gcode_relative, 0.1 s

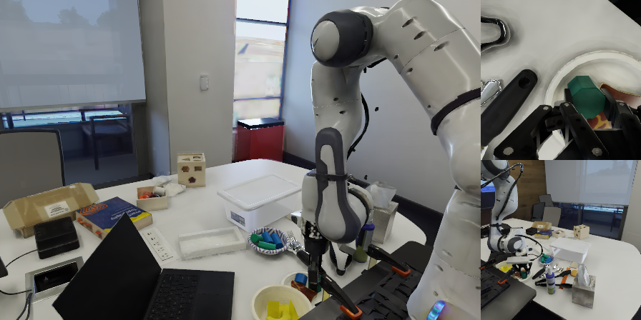R 323 -37 32, -9 -6 -99, -54 84 0, 38. Camera -87 588 664, 73 -59 -34, -61 -79 3

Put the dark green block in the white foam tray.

G91 G1 X0.0 Y0.0 Z6.1 A0.0 B0.0 C0.0 S0.0
